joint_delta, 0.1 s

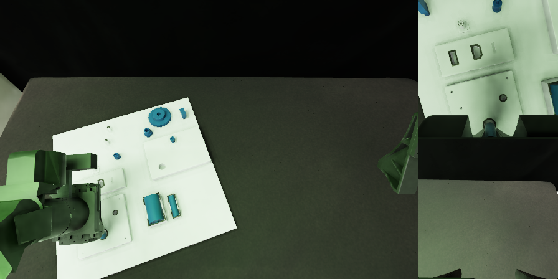R joints 0 73 72 -42 0 0, 336 -253 232, 73 -1 -68, -1 -100 1, 74. L joints 6 86 52 -39 0 0, 265 277 49, 29 3 -96, 10 -100 0, 13. Camera 201 32 567, 47 3 -88, 1 -100 -2

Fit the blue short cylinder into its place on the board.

L502507498501499499487
